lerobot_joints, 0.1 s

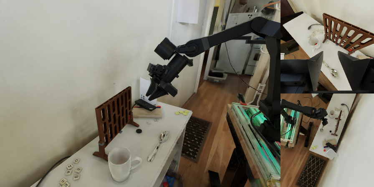R joints 3 104 81 -30 -20 -22, 467 80 268, 54 37 -76, 53 -85 -3, 39. Camera 330 565 502, 32 -86 -41, -94 -35 1
{"j1.pos": 2.8, "j2.pos": 104.5, "j3.pos": 80.6, "j4.pos": -29.7, "j5.pos": -19.6, "j6.pos": -22.2, "grip.pos": 45}

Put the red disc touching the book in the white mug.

{"j1.pos": -6.4, "j2.pos": 113.1, "j3.pos": 82.0, "j4.pos": -21.7, "j5.pos": -20.5, "j6.pos": -23.1, "grip.pos": 46}
